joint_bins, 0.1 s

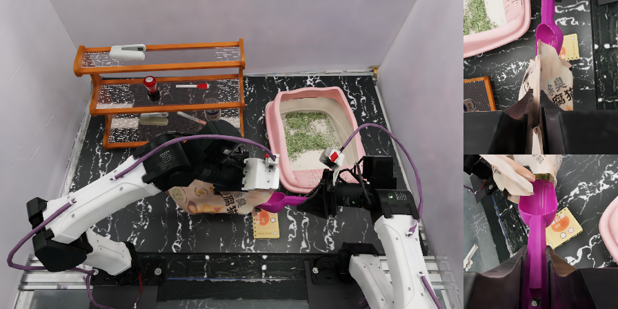R joints -3 42 38 -55 -65 -27, 137 -167 182, 26 89 -38, 80 -42 -43, 20. L joints -63 82 94 -59 11 35, 148 -15 282, 14 -68 -72, -95 10 -28, 6. Camera -166 10 934, 51 1 -86, 0 -100 -1

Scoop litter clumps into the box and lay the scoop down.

128 128 128 128 129 129 0 128 127 127 128 128 128 0
